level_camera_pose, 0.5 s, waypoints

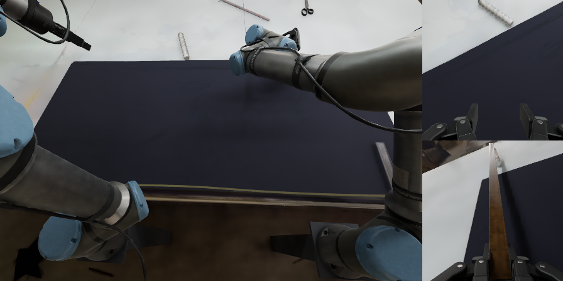R 379 604 738, 80 56 23, 1 36 -93, 24. L -478 398 612, 26 88 39, 83 0 -55, 58. Camera 726, -4 88 47, 100 5 0
R595651435580556523501536407024 L380600403526588539583500445058

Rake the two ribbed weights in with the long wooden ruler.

R556654420581558506497514401000
